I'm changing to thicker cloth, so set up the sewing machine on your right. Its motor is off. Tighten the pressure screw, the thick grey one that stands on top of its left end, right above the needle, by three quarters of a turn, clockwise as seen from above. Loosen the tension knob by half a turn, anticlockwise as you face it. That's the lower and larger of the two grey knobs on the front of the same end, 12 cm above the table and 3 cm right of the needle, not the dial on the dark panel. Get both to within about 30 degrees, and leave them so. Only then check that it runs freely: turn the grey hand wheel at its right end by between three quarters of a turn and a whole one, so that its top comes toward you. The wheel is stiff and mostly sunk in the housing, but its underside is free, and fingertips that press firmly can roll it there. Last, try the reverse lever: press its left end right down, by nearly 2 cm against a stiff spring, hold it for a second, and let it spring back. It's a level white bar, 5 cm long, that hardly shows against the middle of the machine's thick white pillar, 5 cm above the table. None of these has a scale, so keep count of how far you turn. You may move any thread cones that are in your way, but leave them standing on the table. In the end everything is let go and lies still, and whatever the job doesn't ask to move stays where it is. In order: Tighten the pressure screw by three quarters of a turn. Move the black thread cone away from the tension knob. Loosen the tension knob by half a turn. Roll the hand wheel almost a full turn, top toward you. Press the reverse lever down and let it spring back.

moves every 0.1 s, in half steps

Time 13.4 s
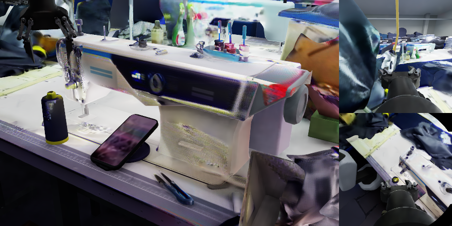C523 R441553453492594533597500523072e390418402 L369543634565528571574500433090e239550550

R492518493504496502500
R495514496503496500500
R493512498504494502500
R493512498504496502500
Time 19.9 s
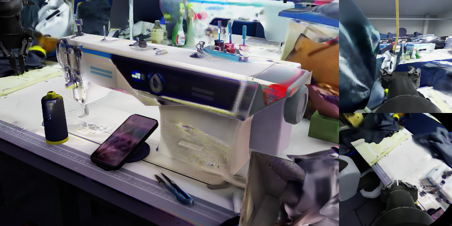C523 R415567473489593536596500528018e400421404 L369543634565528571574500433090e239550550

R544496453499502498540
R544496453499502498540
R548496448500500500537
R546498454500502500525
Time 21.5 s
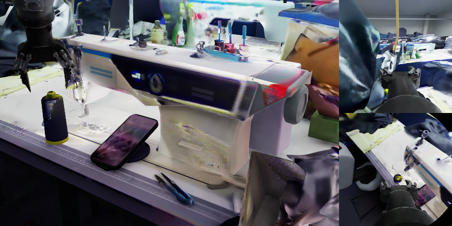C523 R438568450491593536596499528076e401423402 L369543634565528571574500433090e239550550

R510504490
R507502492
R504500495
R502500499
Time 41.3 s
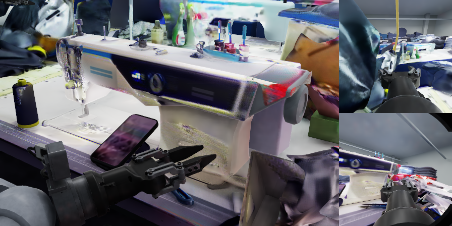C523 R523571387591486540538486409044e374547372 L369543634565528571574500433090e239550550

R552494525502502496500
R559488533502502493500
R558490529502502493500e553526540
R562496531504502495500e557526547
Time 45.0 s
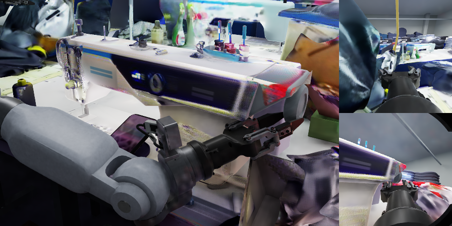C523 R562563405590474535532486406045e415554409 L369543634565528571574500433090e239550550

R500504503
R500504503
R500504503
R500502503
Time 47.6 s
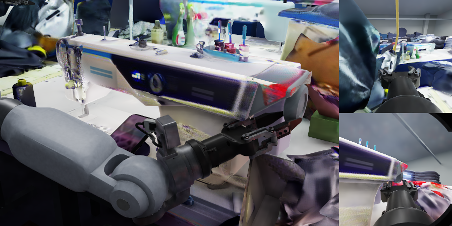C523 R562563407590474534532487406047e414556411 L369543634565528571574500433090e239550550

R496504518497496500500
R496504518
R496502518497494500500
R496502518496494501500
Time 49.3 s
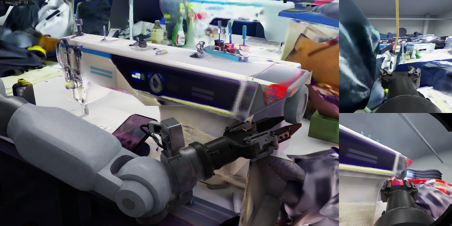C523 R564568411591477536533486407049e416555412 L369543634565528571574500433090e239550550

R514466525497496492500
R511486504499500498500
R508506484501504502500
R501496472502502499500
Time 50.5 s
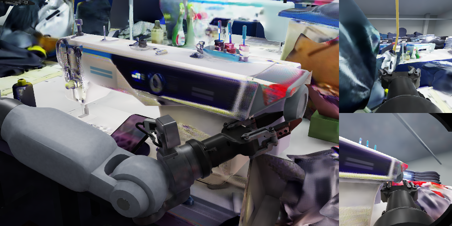C523 R562563407590474534532487406049e414556411 L369543634565528571574500433090e239550550

R490520533497490502500
R494524538495490504500
R497526542494490502500e508500514
R502516542494492502500e511498517
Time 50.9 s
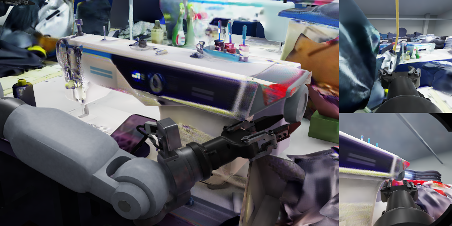C523 R562566409590476536533486407049e415555412 L369543634565528571574500433090e239550550

R503504536497494500506
R505490532496494495500
R509484531496494495500
R512476529495496496500
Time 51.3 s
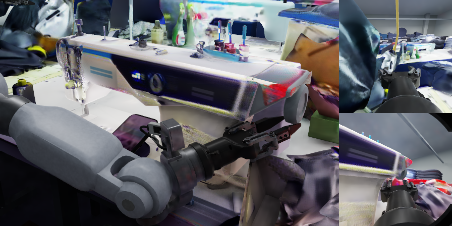C523 R564568411590477536534486407049e417555413 L369543634565528571574500433090e239550550

R516464523495498494500
R511484501499500496500
R508504481503504500500
R500496467502504499500
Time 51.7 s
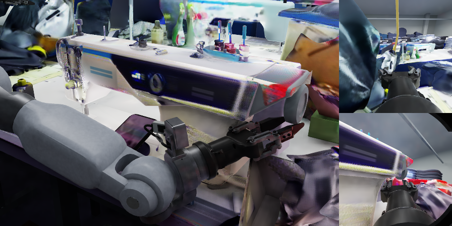C523 R565568411591477535533486407046e418553413 L369543634565528571574500433090e239550550

R490490465503502498500
R487478470502500496514
R486468478
R489478496500500497496
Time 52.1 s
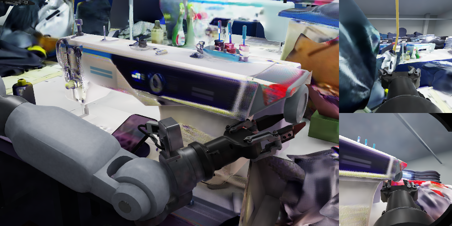C523 R563564406590475535533487406056e416554411 L369543634565528571574500433090e239550550

R492490509499500498489
R494500515499498498491
R495504519497496500500
R492512526496492501500
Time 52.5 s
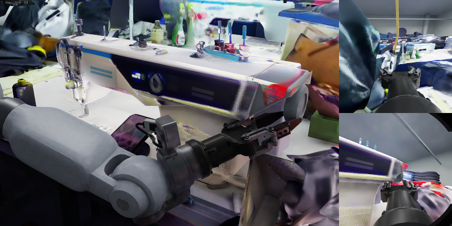C523 R562563407590474534532487406048e414556412 L369543634565528571574500433090e239550550

R491520535497490502500
R494524538495490504500
R496526544495490504500
R499520544494492502500
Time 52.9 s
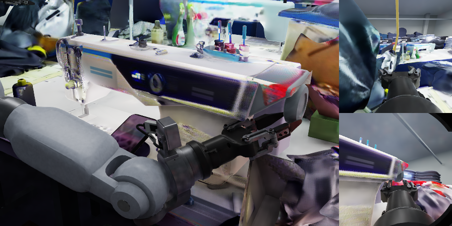C523 R562565408590475535532487406049e415556412 L369543634565528571574500433090e239550550

R503514543493492501506
R505502542494492499500
R508492539495492496500
R510478533495494496500
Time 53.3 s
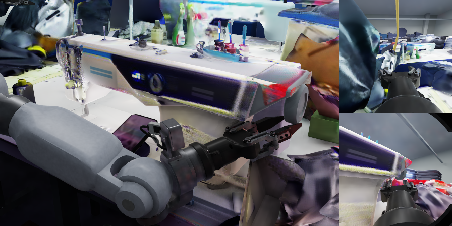C523 R564567411590477536534487407049e417554413 L369543634565528571574500433090e239550550

R514468527495496494500
R510478510498500494500
R508490497500500497500
R506496488500502500500
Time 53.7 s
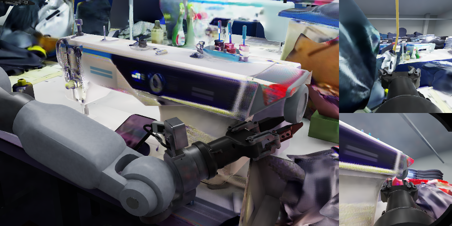C523 R565568412590477536534486407046e418553413 L369543634565528571574500433090e239550550

R505502486
R501506489
R499502488501502502514
R497494487
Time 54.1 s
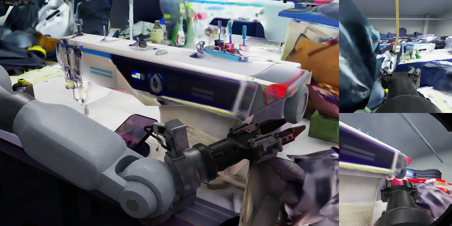C523 R565568410591478535533487406053e419553413 L369543634565528571574500433090e239550550

R493490485500500497496
R493492485500500497489
R495494484502500499491
R497494487
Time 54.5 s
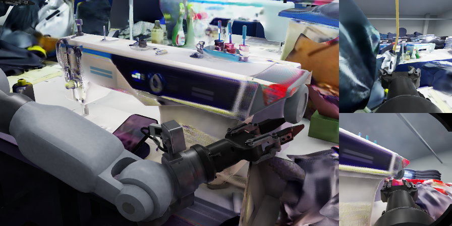C523 R564567408590476535533487406047e418553412 L369543634565528571574500433090e239550550

R499498493
R499498496
R499498496
hold
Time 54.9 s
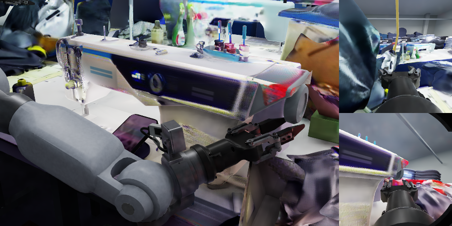C523 R564567407590476535533487406046e418553412 L369543634565528571574500433090e239550550

hold
R494488492500502497500
R489474486
R490478497
R492484509498498497500
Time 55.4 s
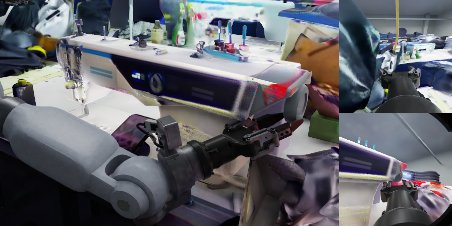C523 R562563406590475534532487406046e415555412 L369543634565528571574500433090e239550550

R493498518
R495506519497496500500
R494514528498492501500
R491522537497490502500
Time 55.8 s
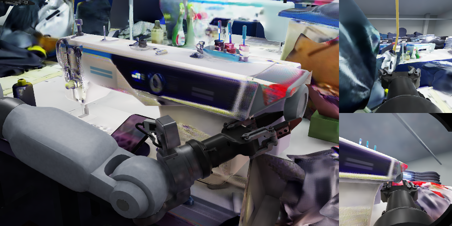C523 R562563407590474535532487406047e414556412 L369543634565528571574500433090e239550550

R493526541495492504500
R496528544495492504500
R500524546494490502500
R503516546494490502500
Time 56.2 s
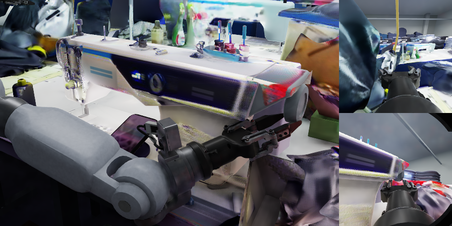C523 R562565408590475535532487406049e415555412 L369543634565528571574500433090e239550550

R506504544493492501507
R508492539493494498500
R511480534496494495500
R513470530495494494500
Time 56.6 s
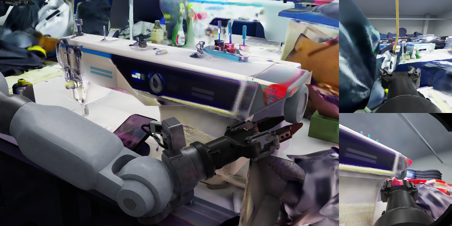C523 R564568411591477536533486407049e417554413 L369543634565528571574500433090e239550550

R510490510499498498500
R507508487501502502500
R499500476502502499500
R490492467
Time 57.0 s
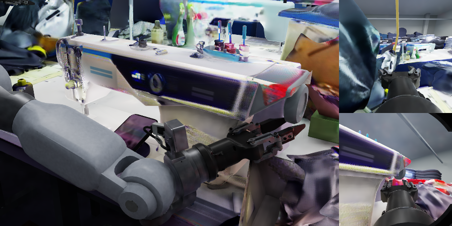C523 R565567409591477535533487406047e418553412 L369543634565528571574500433090e239550550

R485480474500502497500
R485468481501502494500
R489478499
R493488511499498498500
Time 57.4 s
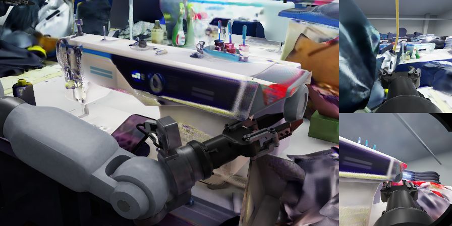C523 R562563406590474534532487406047e415555412 L369543634565528571574500433090e239550550

R493500518
R495504519497496500500
R494512528496492501500e503500510
R491520535497490502500
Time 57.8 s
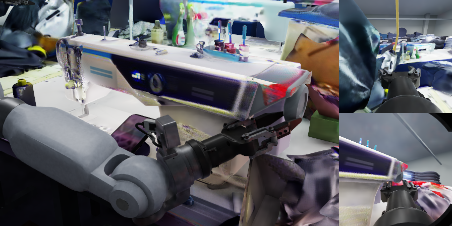C523 R562563407590474535532487406048e414556413 L369543634565528571574500433090e239550550

R495522539497490502500
R496526544495490504500
R500522546494492502500
R504512545493492501500
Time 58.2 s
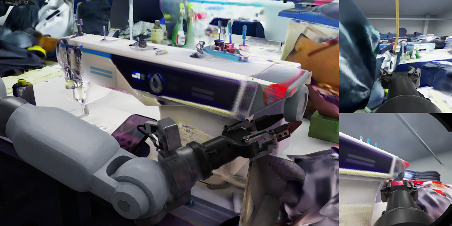C523 R562566408590475535532487406049e416556413 L369543634565528571574500433090e239550550

R506502544494492499500
R508490539495492496500
R512478531496494495500
R514468525496496495500
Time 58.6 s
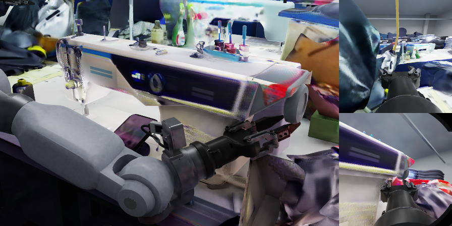C523 R564568414590477538535486408048e417554414 L369543634565528571574500433090e239550550

R514484495499502498500
R511506469501508502500
R501498459503506498500
R489490466
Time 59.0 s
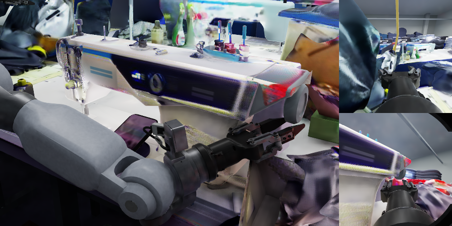C523 R565567409591476535533486407046e419553413 L369543634565528571574500433090e239550550

R486480473502502499500
R485468481502502496500
R489476499
R493488511498498497500
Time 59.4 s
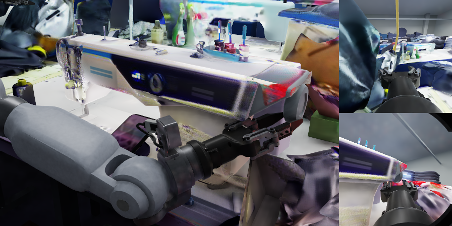C523 R562563406590474534532487406046e415556413 L369543634565528571574500433090e239550550

R493500518
R495506519497496500500
R494514528497492502500
R493522536495490504500
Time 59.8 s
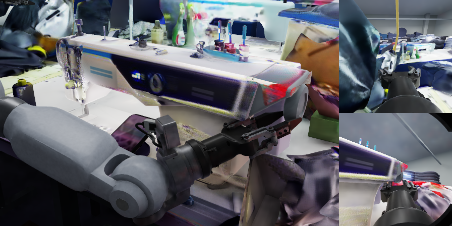C523 R562563407590474534532487406047e415556413 L369543634565528571574500433090e239550550

R493524541495490504500
R496528544495490504500
R501520544494492502500
R503512543493492501500
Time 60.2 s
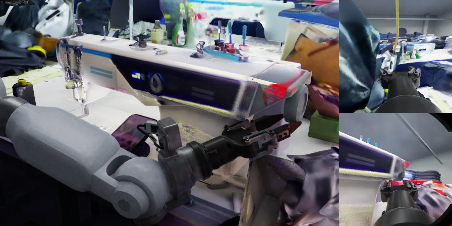C523 R562566409590476535533487406049e415556413 L369543634565528571574500433090e239550550

R506500541494492499500
R509490538495492496500
R511480534496494495500
R514468527495496494500
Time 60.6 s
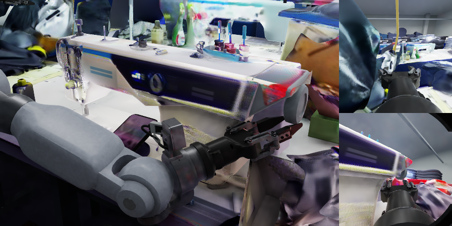C523 R564568411590477536534486407049e417554414 L369543634565528571574500433090e239550550

R510480513498498497500
R507488499500500497500
R505496494500502497500
R504502489500502500500
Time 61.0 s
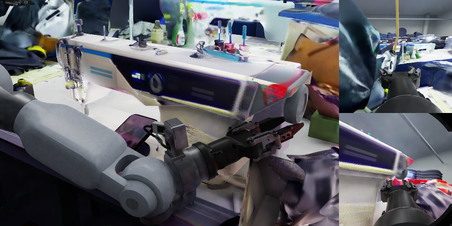C523 R565568411591477536533486407047e419553414 L369543634565528571574500433090e239550550

R504504489
R500500490
R497496490
R495492486502500499500
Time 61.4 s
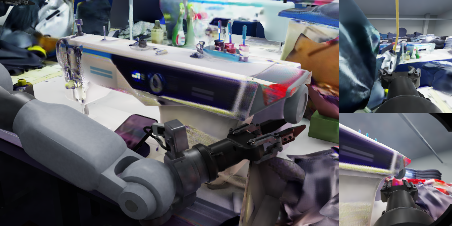C523 R565568409591477535533486407047e419552413 L369543634565528571574500433090e239550550

R493492488
R493492488
R497496492500500497500
R499498496
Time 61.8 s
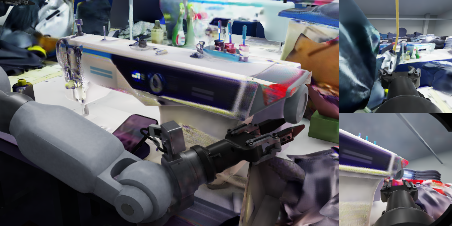C523 R564567407590476535533486407047e418552412 L369543634565528571574500433090e239550550

Re501502507
Re498506507
R500496500
hold
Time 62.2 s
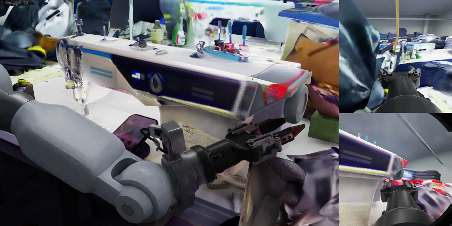C523 R564566407590475535533487406047e419552413 L369543634565528571574500433090e239550550

hold
hold
R495488494
R489474489500500497500
R488476497
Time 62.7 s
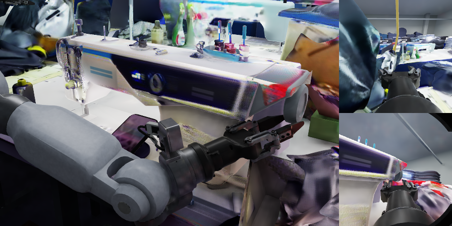C523 R563564406590475535533487406047e417554413 L369543634565528571574500433090e239550550

R492488509
R493500518500498500500
R495502519497496500500
R494512528496494501500
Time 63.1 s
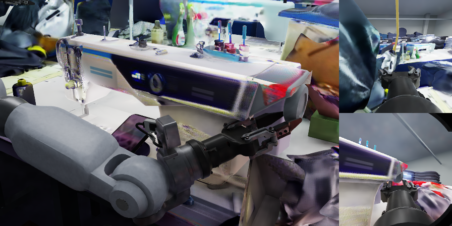C523 R562563407590474534532487406047e415556414 L369543634565528571574500433090e239550550

R491520535496492501500
R492522539494490502500
R496526544495490504500
R500520546495490504500
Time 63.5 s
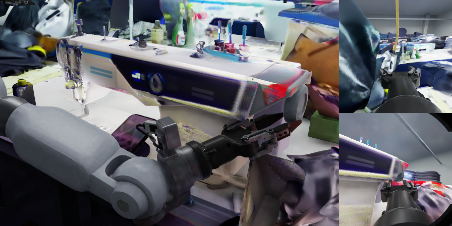C523 R562565408590475535532487406049e415556414 L369543634565528571574500433090e239550550

R503512543496492501500
R506500541494492499500
R508490539495492496500
R511478534494494495500
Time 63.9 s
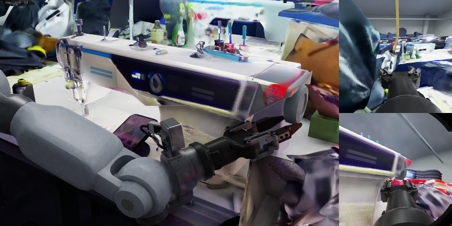C523 R564567411590477536533487407049e417555414 L369543634565528571574500433090e239550550

R514468527495496494500
R511486507499500498500
R509508485501504502500
R499498473502502499500
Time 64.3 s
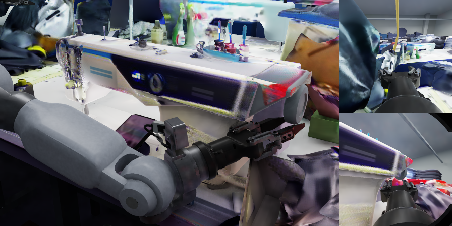C523 R565568410591477535533486406047e418553414 L369543634565528571574500433090e239550550

R490492470503500498500
R485478474502500496500
R487468480501500494500
R489476499
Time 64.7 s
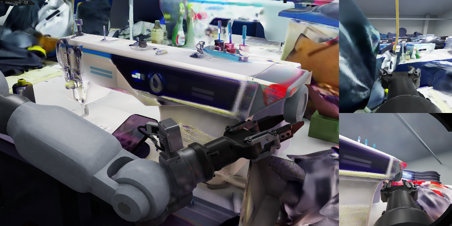C523 R563564406590474535532487406047e417554413 L369543634565528571574500433090e239550550

R493490511
R493500518498498501500
R495504519497496500500
R492512526496494501500
